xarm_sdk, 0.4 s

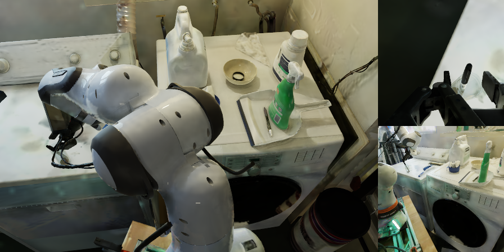R 235 595 200, -43 56 -71, 70 70 14, 46. Camera -123 -5 979, 57 19 -80, 31 -95 -1
arm.set_servo_cartesian([234.6, 594.7, 199.7, 169.1, -43.9, 142.8])
arm.set_gripper_position(449)

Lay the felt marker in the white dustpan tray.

arm.set_servo_cartesian([223.3, 627.4, 165.2, 170.8, -44.9, 145.5])
arm.set_gripper_position(448)
